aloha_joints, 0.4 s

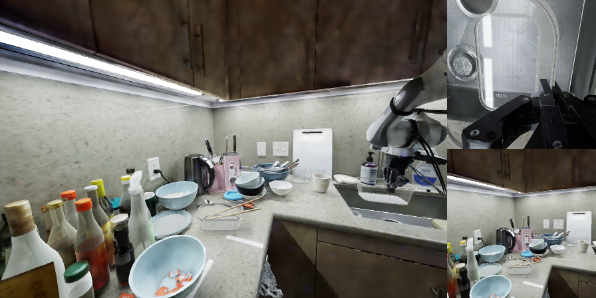R joints -44 24 -15 -114 12 145 -97, 336 -555 261, 8 -13 -99, -52 84 -15, 5. Camera 261 405 571, 79 -59 -15, -60 -80 -5
[-0.770, 0.426, -0.263, -1.985, 0.204, 2.537, -1.697, 0.05]

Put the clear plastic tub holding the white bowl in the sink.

[-0.782, 0.447, -0.256, -1.960, 0.207, 2.538, -1.688, 0.00]
